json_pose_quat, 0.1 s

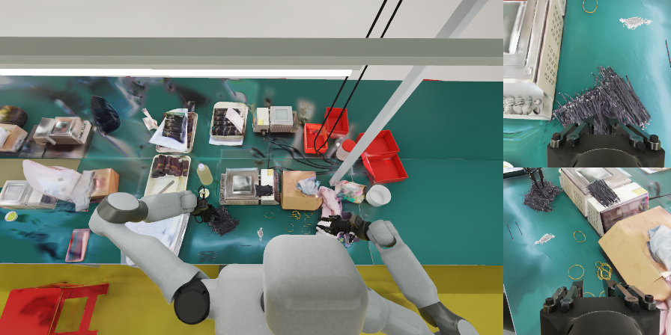R 308 -258 170, 29 58 -76, 89 -46 -1, 32. L 360 235 47, 1 -42 -91, -100 -3 0, 20. Camera 29 58 1330, 44 0 -90, 1 -100 0
{"right": {"position": [0.308, -0.258, 0.170], "rotation": [0.182, -0.804, -0.485, -0.293], "gripper": 0.032}, "left": {"position": [0.360, 0.235, 0.047], "rotation": [0.151, 0.701, -0.679, 0.155], "gripper": 0.020}}

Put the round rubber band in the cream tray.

{"right": {"position": [0.308, -0.259, 0.170]}, "left": {"position": [0.361, 0.235, 0.048], "rotation": [0.150, 0.701, -0.679, 0.157], "gripper": 0.021}}
